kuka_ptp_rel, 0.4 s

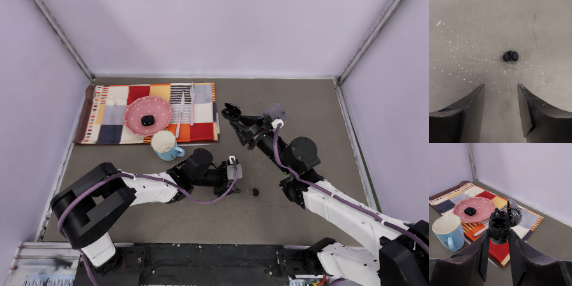R joints 28 76 34 51 -15 1, 352 -67 268, 71 69 14, 69 -72 0, 25. L joints -48 108 45 34 35 17, 230 -84 59, 4 -92 -40, -100 -5 1, 43. Camera 12 -10 801, 45 1 -89, 1 -100 0

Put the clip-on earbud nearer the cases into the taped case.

R: GRIP(10.0)
L: PTP_REL {A1 -0.62, A2 2.26, A3 2.55, A4 -3.36, A5 1.11, A6 2.48}
L: GRIP(44.2)
